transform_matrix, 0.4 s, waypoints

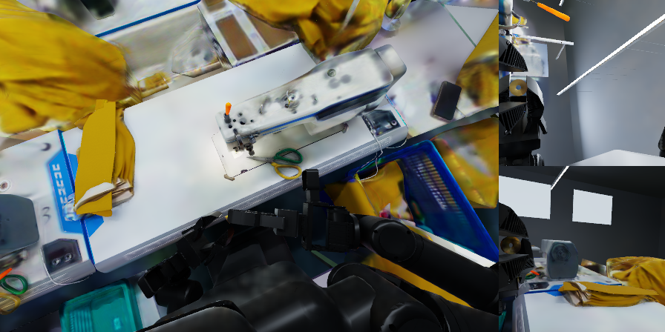R 203 -77 229, 49 87 -3, 2 -5 -100, 19. L 196 -46 221, 23 -81 54, -96 -28 0, 35. Camera 204 -117 699, 19 -8 -98, -40 -92 0
right matrix: 0.871 0.020 0.490 0.203 -0.489 -0.050 0.871 -0.077 0.042 -0.999 -0.034 0.229; gripper: 0.019
left matrix: -0.152 -0.960 0.235 0.196 0.518 -0.280 -0.808 -0.046 0.842 -0.001 0.540 0.221; gripper: 0.035

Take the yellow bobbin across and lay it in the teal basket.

right matrix: 0.871 0.022 0.490 0.203 -0.489 -0.052 0.871 -0.077 0.044 -0.998 -0.034 0.229; gripper: 0.000
left matrix: -0.152 -0.962 0.226 0.198 0.518 -0.272 -0.811 -0.054 0.842 -0.007 0.539 0.227; gripper: 0.000
